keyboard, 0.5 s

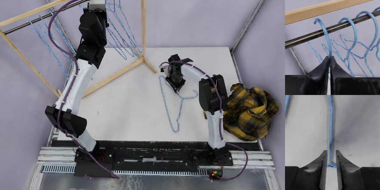R 181 933 558, -10 99 12, 76 0 65, 17. L -204 447 663, -14 -17 98, 98 12 16, 4. Camera 962, -3 87 49, 100 3 0

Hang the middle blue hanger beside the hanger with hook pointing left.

L> x4
